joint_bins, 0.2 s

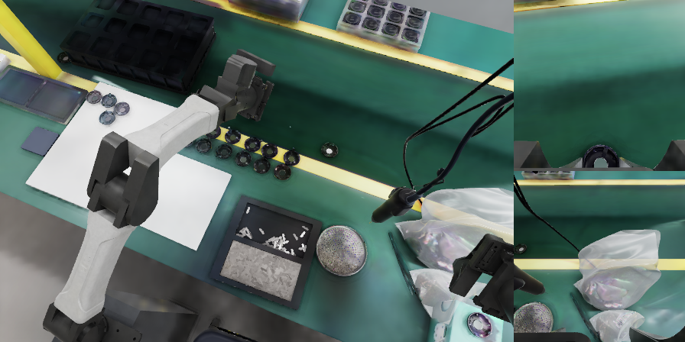R joints 0 72 71 -41 -1 0, 340 -303 227, 74 1 -67, 1 -100 0, 73. L joints -9 146 121 -17 0 0, 632 204 17, 74 -11 -67, -16 -99 -1, 39. Camera 151 -3 762, 38 16 -91, 38 -93 0

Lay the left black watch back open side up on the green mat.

128 128 128 128 128 128 254 126 121 137 111 126 126 106
